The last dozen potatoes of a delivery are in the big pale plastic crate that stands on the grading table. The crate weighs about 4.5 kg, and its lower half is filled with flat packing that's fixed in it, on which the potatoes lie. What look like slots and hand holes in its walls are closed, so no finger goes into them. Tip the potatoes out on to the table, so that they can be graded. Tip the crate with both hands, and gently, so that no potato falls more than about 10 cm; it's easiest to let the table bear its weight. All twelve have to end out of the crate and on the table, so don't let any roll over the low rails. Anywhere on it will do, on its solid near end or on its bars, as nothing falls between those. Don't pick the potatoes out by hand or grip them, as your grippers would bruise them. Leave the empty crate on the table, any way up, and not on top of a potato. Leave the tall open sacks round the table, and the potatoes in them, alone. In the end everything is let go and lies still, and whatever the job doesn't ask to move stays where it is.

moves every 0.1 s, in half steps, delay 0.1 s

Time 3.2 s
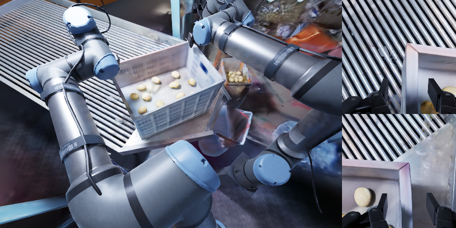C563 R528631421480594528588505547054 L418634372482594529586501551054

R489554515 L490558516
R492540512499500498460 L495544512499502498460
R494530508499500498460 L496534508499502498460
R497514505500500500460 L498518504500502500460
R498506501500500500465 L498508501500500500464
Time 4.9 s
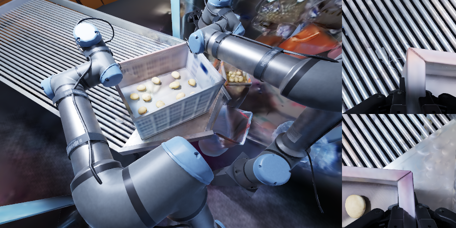C563 R526641424480594528588505547011 L417644374482594530586501550011

R493470495510498505490 L497468490510498505490
R493466495510498505490 L497462490510498505490
R492462496511498507490 L495458488512498508490
R490460495512498505490 L495456488514498507490
R490460495514498507490 L494456487514498507490
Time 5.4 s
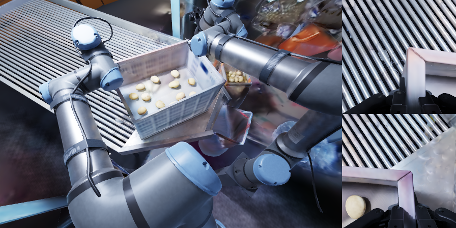C563 R526637422477592532588505548010 L416640372479592534586501551011

R492460494514498507490 L495456488512498505490
R492460494514498507490 L497458487512498505490
R492460494514498507490 L496456485514498507490
R492462494514498507490 L496458485514498507490
R493462495514498507490 L497458487514498507490
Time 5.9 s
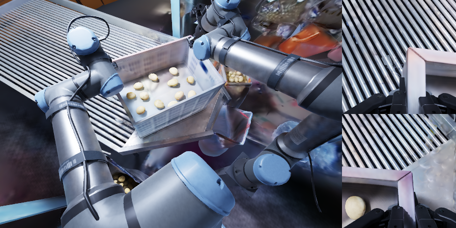C563 R524630421473587541587504550011 L416633368475587542585499553011

R492464496512496505490 L497458487514496507490
R492464496512496505490 L497458487514496507490
R490464495512496508490 L494458487514496507490
R490464495512498508490 L494458487514498507490
R489466499512498508490 L494458487515498508490
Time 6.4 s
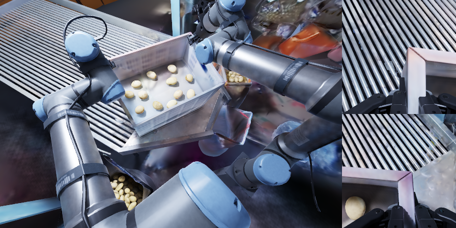C563 R522625420469583546585503552011 L415629365471583547584498555011

R489466499514498507490 L494458487513496510490
R488468502514496507490 L494460490513496510490
R487468500514496507490 L494458490513496510490
R485468504514496507490 L492460491515496508490
R485468504514496507490 L492460491515496508490
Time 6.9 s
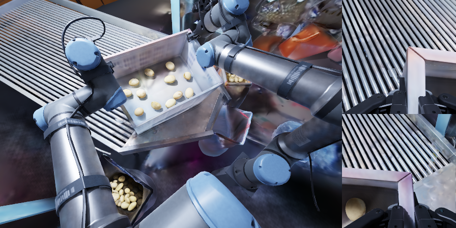C563 R520620419463576553584503555010 L414623362465576554582498557011

R481470508512496508490 L489460493515496508490
R481472511512496508490 L490462495512496508490
R478474514512496508490 L486464499512494508490
R477478517511496507490 L487466500512494508490
R476480521511494507490 L486468502512494508490
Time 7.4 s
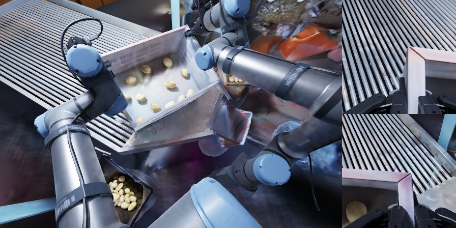C563 R516615421457570558582502558010 L412619361459570558580497559011

R472478526511494507490 L485468504512496508490
R471478527511494507490 L482468507511496507490
R469478529508496506490 L482470510511496507490
R470482530508496506490 L482474510508494506490
R469480531508494506490 L482470513509494508490
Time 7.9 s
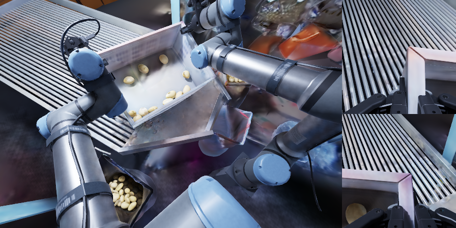C563 R509613427452564560579502561011 L408616361454565561578496562011

R472480532510494505490 L483470511509494508490
R500500500500500500490 L500500500500500500490
R500500500500500500490 L500500500500500500490
R511502488
hold
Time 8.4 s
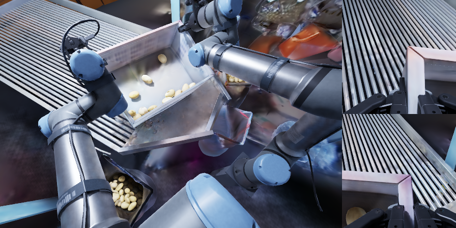C563 R507613429450563560578502563010 L407617362453565560577497563011

R506496495 L501494502
R502496499 L500494500
L500494500
L500494500
L500494500
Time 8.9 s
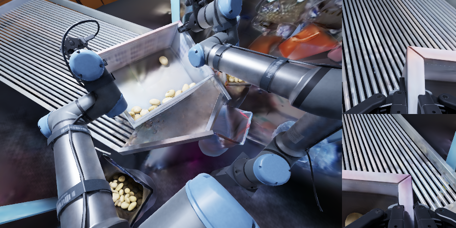C563 R507613429450562560577502563010 L407617362454565560577497563011

L500494500
L500494500
L500494500
L500494500
L500494500
R500496503 L500494500503498503490
R495496507 L497494503
R491496511 L494494502503496503490
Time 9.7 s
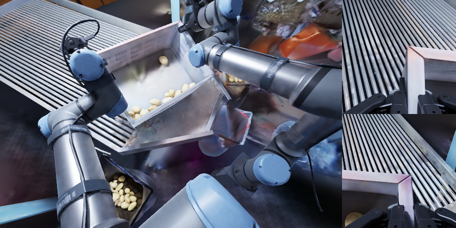C563 R507613429450562560578502563010 L407616362453564561577497563011

R486498514501498502490 L491496505501496502490
R483500517 L488498507504496502490
R481500521501498502490 L485498513505496503490
R478498524501498502490 L485498513505496503490
R478500524503496503490 L485498513
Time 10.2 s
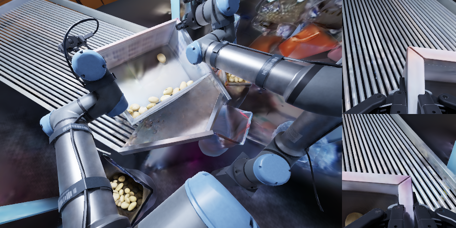C563 R504611432449561560577502564011 L406615363450561561576497565011

R478498524 L486496512503496503490
R478496524504496502490 L486496512
R478496524504496502490 L486496512504496505490
R478496524505496503490 L486496512504496502490
R478496524504496505490 L486496512505496503490
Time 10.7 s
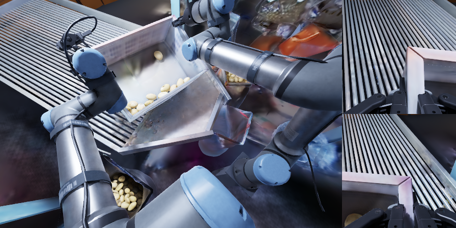C563 R499610437445558560575502566011 L402613365446558561574497567011

R478496524 L486496512504496502490
R478496524503496503490 L486496512503496503490
R478496524 L488494513503496503490
R478496526504496502490 L488496513503496503490
R478496526503496500490 L488494513503496500490
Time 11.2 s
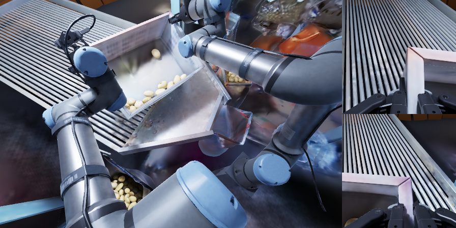C563 R494608442443555560573502568011 L399611368443555561572497570011

R478496526501494502490 L488496513503496500490
R478496526 L488494513503496500490
R478496526501496502490 L488496513501496502490
R478496526503496500490 L486494514500496500490
R476496528 L486496514500496500490
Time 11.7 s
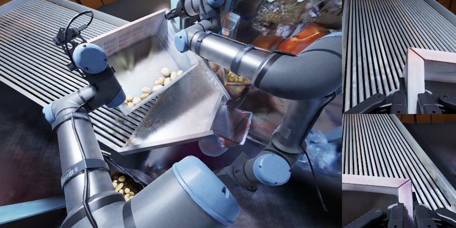C563 R489606448440554559571501571011 L397609370441553560570496572011

R476496528501496502490 L487498516500496500490
R478496529501496502490 L489498515501494502490
R479496528501494502490 L489498515
R478496529 L489496515503496500490
R478496526501496502490 L489496515503496500490
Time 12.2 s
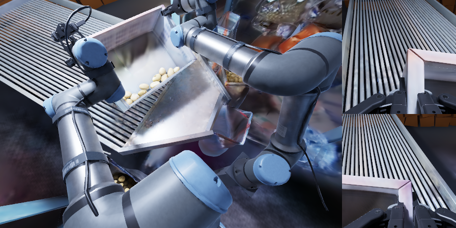C563 R484605453438553558569501573011 L394608373438553559567496574011

R479496528501496502490 L489496515
R479496528503494503490 L490496516501496502490
R479496528503494503490 L490496516503496503490
R479496528504496505490 L490498516504494505490
R481496527504496505490 L490498516504494505490
